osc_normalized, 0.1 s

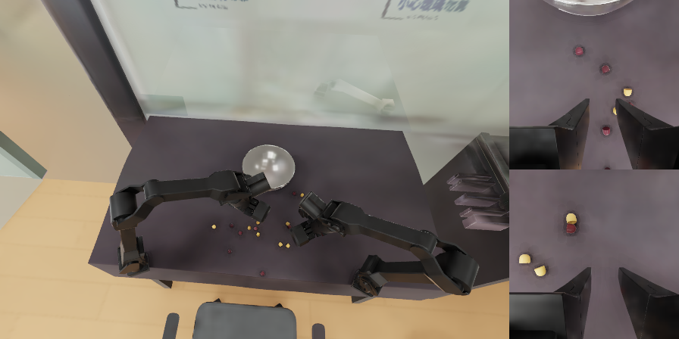R 156 -199 69, 26 16 -95, 52 -85 -1, 25. L 204 32 112, 29 -13 -95, -43 -90 0, 24. Camera -193 -19 936, 56 3 -83, 8 -100 1

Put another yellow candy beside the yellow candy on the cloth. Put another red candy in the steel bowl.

[-0.096, 0.091, -0.016, 0.009, -0.007, 0.035, 0.43, -0.117, 0.029, -0.087, -0.001, -0.001, -0.012, 0.43]
